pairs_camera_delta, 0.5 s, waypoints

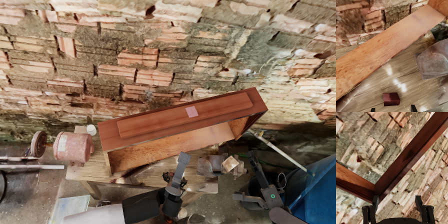R 339 175 983, -36 -90 24, -43 -7 -90, 70. L 32 292 1080, 8 -4 100, 94 34 -6, 69. Camera 1179, 13 -48 -87

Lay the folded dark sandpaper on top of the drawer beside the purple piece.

R: position x=+0 y=+0 z=+0 | L: position x=-4 y=+12 z=+56 rotation rx=+0.4 ry=-2.4 rz=-2.9 grip=+1
